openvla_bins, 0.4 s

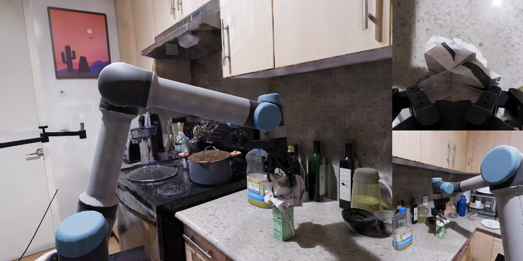R 289 179 834, 13 99 -1, -45 7 89, 70. Camera 473, -7 -99 -11

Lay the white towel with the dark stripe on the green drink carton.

128 131 128 128 128 128 204
